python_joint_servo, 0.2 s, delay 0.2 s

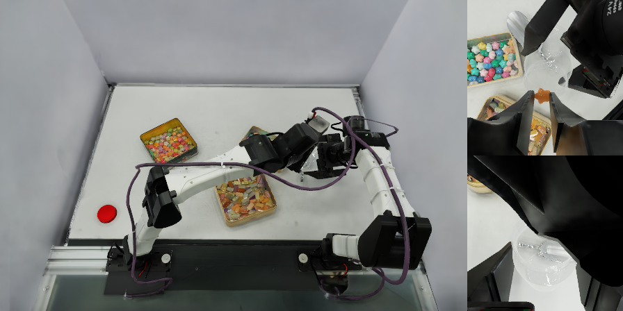R joints -4 74 64 -60 -19 78, 275 -233 173, 35 31 -88, 90 15 41, 73. L joints -68 120 122 -43 -18 -17, 248 -190 234, 56 -55 -62, -69 -72 2, 17. Camera -175 10 943, 52 -1 -86, 0 -100 1
right.servo_j([-0.070, 1.288, 1.114, -1.040, -0.333, 1.353])
right.gripper.move(0.073)
left.servo_j([-1.182, 2.087, 2.129, -0.754, -0.307, -0.292])
left.gripper.move(0.017)

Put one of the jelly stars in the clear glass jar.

right.servo_j([-0.070, 1.288, 1.114, -1.037, -0.332, 1.361])
right.gripper.move(0.032)
left.servo_j([-1.186, 2.140, 2.133, -0.694, -0.319, -0.284])
left.gripper.move(0.014)
